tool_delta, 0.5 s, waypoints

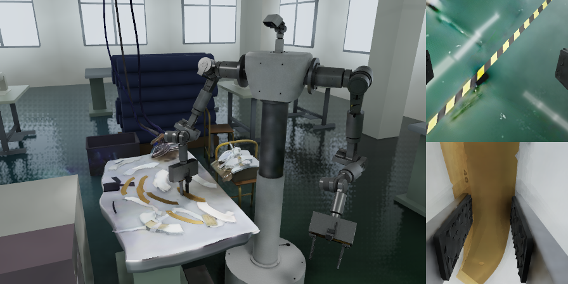R -156 862 1560, 0 100 0, -75 0 -66, 27. L 427 852 1001, -36 70 -61, -86 -1 50, 94. Base. Head -50 50. Camera 877, 0 34 94, 100 0 0

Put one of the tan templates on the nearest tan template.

R492492497500500494473 L500500500500500500500 B500500500
